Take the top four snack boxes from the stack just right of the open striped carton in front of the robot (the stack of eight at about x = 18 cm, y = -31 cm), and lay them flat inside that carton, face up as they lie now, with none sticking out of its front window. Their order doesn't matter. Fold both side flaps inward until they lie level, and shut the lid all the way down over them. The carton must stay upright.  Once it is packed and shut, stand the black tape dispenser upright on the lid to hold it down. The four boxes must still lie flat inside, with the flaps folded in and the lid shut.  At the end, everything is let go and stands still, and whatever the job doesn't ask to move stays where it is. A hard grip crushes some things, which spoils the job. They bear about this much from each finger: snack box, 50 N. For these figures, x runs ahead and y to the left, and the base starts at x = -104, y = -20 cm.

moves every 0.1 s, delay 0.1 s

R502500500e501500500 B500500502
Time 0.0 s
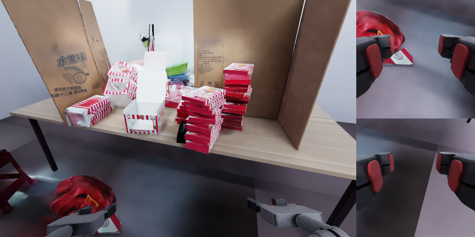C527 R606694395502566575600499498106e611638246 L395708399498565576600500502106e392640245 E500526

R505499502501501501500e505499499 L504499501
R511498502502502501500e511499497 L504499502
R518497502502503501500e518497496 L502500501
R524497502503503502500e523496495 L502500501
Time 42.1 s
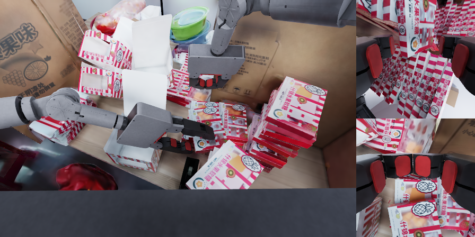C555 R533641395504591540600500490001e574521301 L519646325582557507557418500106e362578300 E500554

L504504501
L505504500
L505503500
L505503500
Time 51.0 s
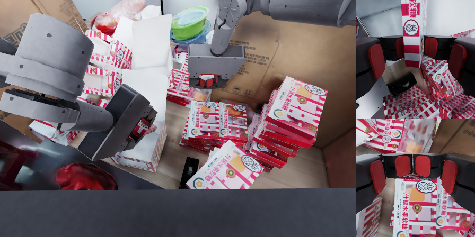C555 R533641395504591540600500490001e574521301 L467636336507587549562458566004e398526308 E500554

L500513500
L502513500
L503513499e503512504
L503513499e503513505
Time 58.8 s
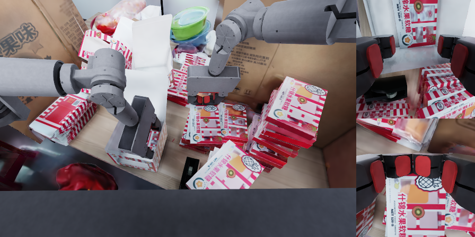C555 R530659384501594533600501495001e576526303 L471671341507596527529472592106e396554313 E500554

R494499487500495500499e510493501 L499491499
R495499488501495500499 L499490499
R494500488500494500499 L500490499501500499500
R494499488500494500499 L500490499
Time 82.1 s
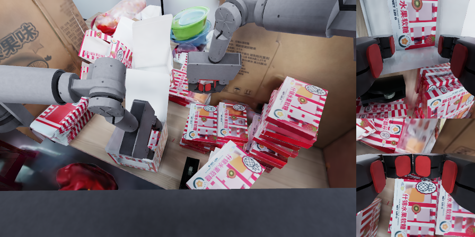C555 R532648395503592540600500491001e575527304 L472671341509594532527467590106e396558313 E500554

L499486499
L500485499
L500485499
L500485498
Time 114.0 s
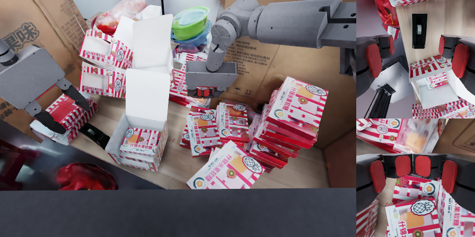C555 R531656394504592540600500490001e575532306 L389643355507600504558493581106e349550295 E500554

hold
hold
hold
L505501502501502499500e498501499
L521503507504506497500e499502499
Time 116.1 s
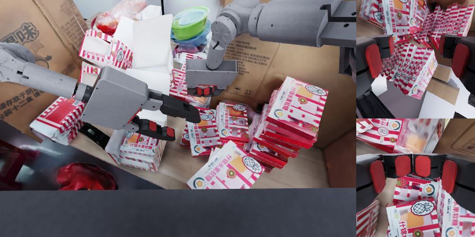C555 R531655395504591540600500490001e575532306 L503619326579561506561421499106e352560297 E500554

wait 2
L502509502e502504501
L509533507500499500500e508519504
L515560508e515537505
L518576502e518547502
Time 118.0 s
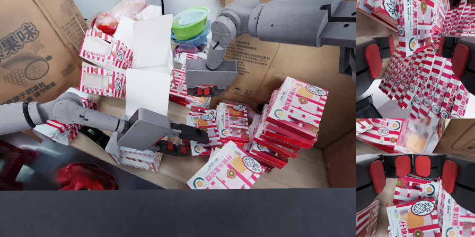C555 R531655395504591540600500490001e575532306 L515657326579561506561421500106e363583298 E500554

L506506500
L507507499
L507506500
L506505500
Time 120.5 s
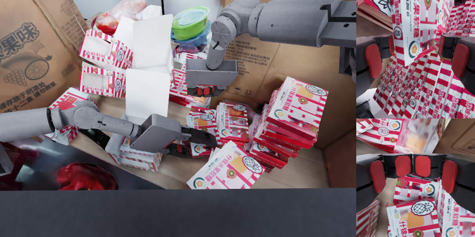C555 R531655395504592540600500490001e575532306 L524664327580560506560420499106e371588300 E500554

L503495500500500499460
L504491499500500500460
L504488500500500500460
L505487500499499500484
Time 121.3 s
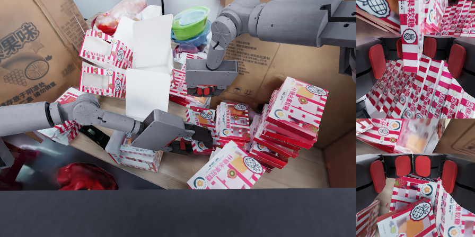C555 R531655395504592540600500490001e575532306 L527658327580560506560420500006e372584302 E500554

L502485500
L502486500
L501486501
L499485502
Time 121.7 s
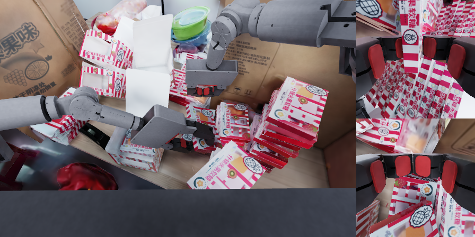C555 R531655395504592540600500490001e575532306 L528652327580560506560420500004e373580304 E500554

L499485503
L499485503
L498486503
L498486503
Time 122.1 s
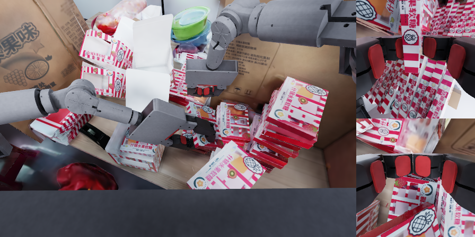C555 R531655395504592540600500490001e575532306 L527646327580560506560420499004e372577305 E500554

L499486503
L499485502
L499485502
L499486503
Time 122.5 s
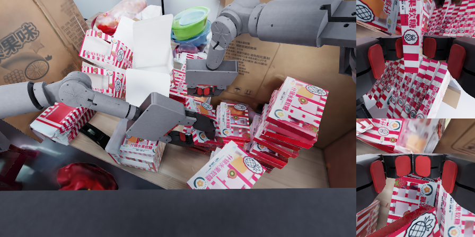C555 R531655395504592540600500490001e575532306 L527642328580560505560420499004e372574306 E500554

L499491502
L499497500
hold
hold
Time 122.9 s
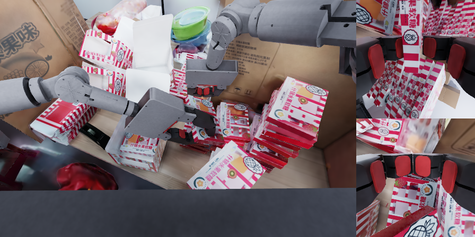C555 R531655395504592540600500490001e575532306 L526638329580560505560420499004e372572306 E500554

hold
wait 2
L500499500e501497501
L498496499498499502497e502492503
L495492498497498504497e504486504
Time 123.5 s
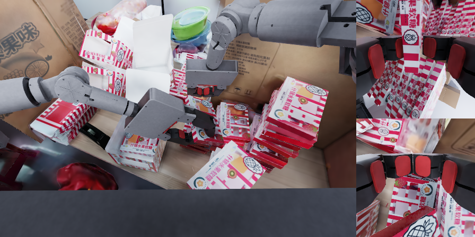C555 R531655395504592540600500490001e575532306 L526638328579561505561421500004e372571306 E500554

L493489497496497505497e504479506
L489488497495496507497e505473506
L484486497495495508497e506467506
L480484497495494510497e506462505
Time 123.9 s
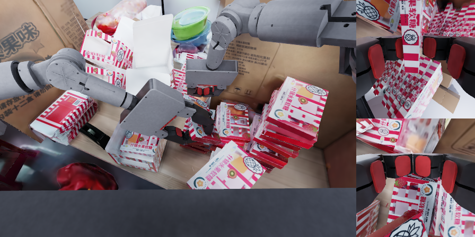C555 R531655395504592540600500490001e575532306 L522634328574568505567426509004e374562308 E500554

L475483499495491511497e508458503
L471482500496489512497e508455500
L465481503497487513497e509453497
L461479505498485513497e510452494
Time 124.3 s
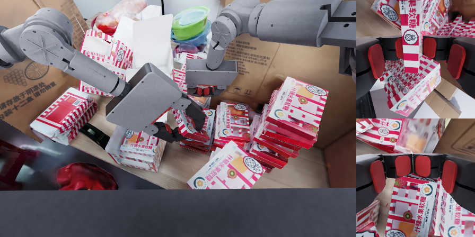C555 R531655395504592540600500490001e575532306 L511627328560579510576439524004e377545309 E500554

L457478507500483513497e510452491
L455476508501482513497e510453488
L454475509503482512497e510456485
L454473510504481510497e508459483
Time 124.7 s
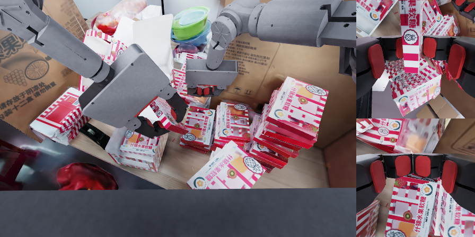C555 R531655395504592540600500490001e575532306 L493618331540589522577454544004e381526305 E500554

L456473510505481509497e507463482
L459474509506483507497e507468482
L464476507506485506497e505473483
L470479506505487505497e506478485
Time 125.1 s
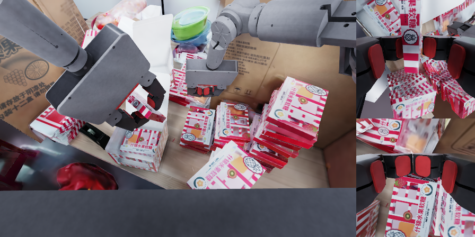C555 R531655395504592540600500490001e575532306 L475607335522590537569459560004e384512299 E500554

L478483505504491503497e504484489
L487490503502495501497e501491493
L495496501e501496497
hold
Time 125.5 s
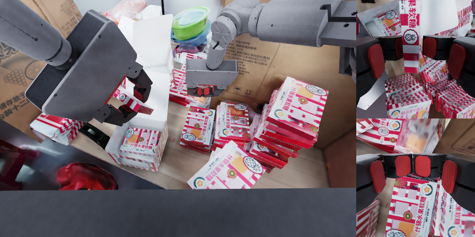C555 R531655395504592540600500490001e575532306 L468602337514589543563458565004e385507295 E500554

hold
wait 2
L497511502500499501497e502504505
L493537507500498502497e504520517
L493564508e506538528
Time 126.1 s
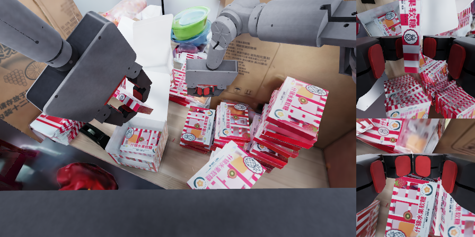C555 R531655395504592540600500490001e575532306 L467605338513589544562458566004e385509296 E500554

L499575502e507548531
L506568494500501499497e508547526
L509544491500502498497e506533516
L505518495e502515506
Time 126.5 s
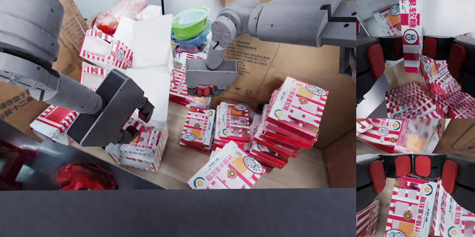C555 R531655395504592540600500490001e575532306 L466633337512589543562459567004e387525306 E500554

L502503500
hold
hold
hold
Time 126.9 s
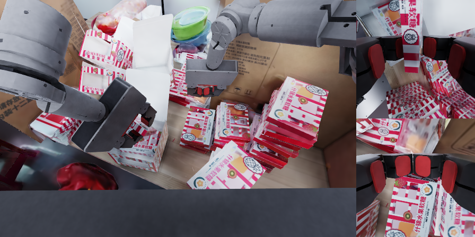C555 R531655395504592540600500490001e575532306 L467636336513589543563459566004e388529308 E500554

L499505500
L499512500501500501497
L500514501
L500514500501499501497
L502513500
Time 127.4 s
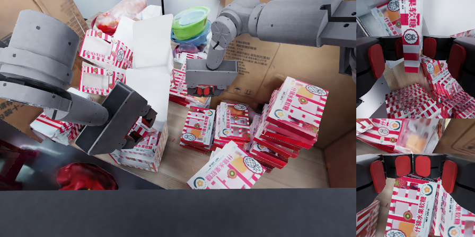C555 R531655395504592540600500490001e575532306 L467639337513589545562458566004e390530309 E500554

L503513499
L504513499
L503513499e504514505
L504513499e505515505
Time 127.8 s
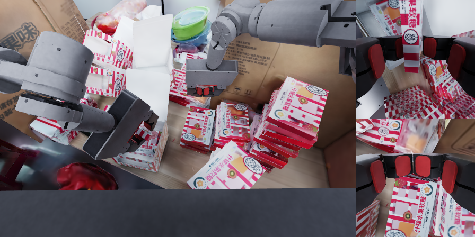C555 R531655395504592540600500490001e575532306 L468645337512588545562458566004e393533310 E500554

L504513499
L505513499
L505512499
L504512500
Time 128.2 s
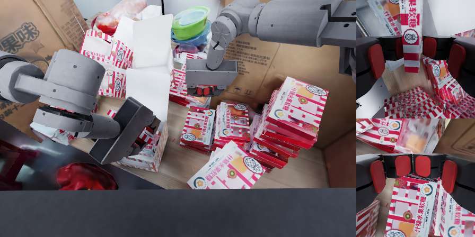C555 R531655395504592540600500490001e575532306 L470651336512588545562458566004e395538311 E500554

L503513502500499498497
L502514503500497498497
L502510502
L503509504500496496497e497514502
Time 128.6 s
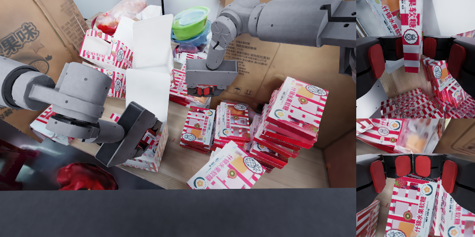C555 R531655395504592540600500490001e575532306 L471656337512588545560457568004e396542312 E500554

L503509508500493494497e492518502
L502509509500492494497
L503509509500492494497
L503509510501492493497
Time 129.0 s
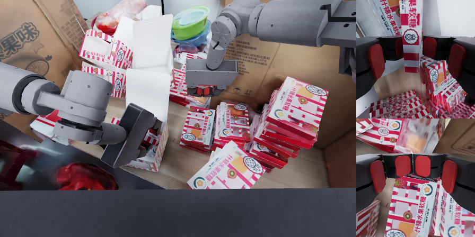C555 R531655395504592540600500490001e575532306 L472659339514588546551453572004e395547313 E500554

L503509509501492494497
L502505505500495496497
L502504505500496496497
L502506506500495496497
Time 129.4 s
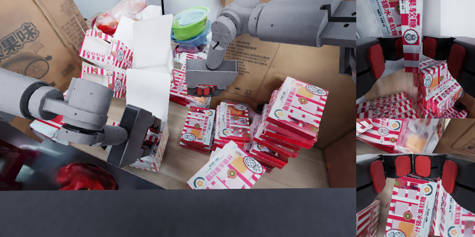C555 R531655395504592540600500490001e575532306 L473663343517586548538449577004e393552313 E500554

L502506507500495496497
L501506505500496496497e496515500
L501505505501496497497e496515499
L500505504501497498497
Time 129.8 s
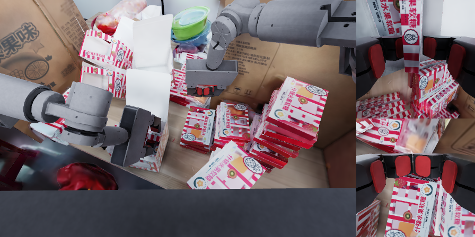C555 R531655395504592540600500490001e575532306 L474666345519585549530447579004e391556313 E500554

L499504503501499499497
L499504502502499499497
L498504502
L499503502
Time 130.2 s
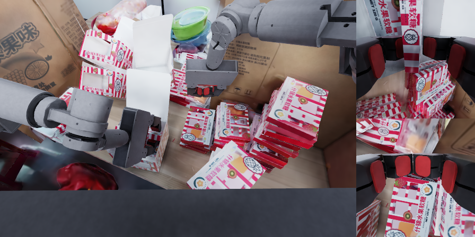C555 R531655395504592540600500490001e575532306 L474667346520583552526445579004e391559313 E500554

L499502502501500499497
L499502502e495510499
L499503502501499499497e497511498
L499503501
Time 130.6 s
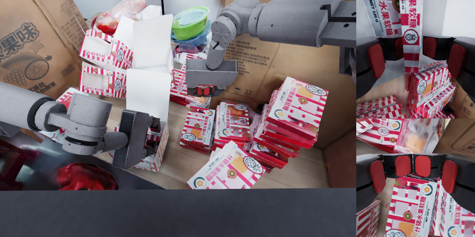C555 R531655395504592540600500490001e575532306 L473669347520583553526444579004e390562312 E500554

L498503501502500499497
L499503502
L500502502
L499502501501499500497
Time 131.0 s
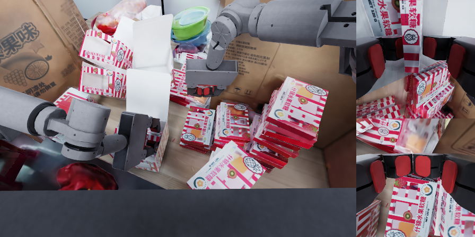C555 R531655395504592540600500490001e575532306 L473670347521581554525442578004e389565312 E500554

L498502501
L498502501501500500497e496510498
L499501501e495509498
hold
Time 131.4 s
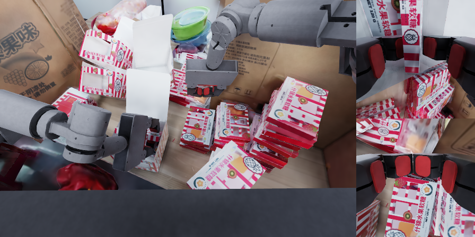C555 R531655395504592540600500490001e575532306 L472671348521581555524441577004e389567312 E500554

hold
hold
R500505500499502501499 L499501495497500502540
R501511499499505503499 L497502491493499503540
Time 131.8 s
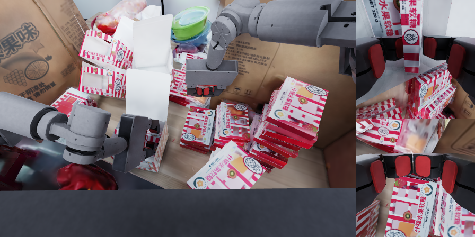C555 R531655395504592540600500490001e575532306 L472672347521581555525441577003e388568311 E500554

R501515497498506503499 L497502489491499504540
R501514498498506503499 L498502489492499504540
R501514498498505503499 L499502490494499503540
R501514498498505503499 L499501492495499503525
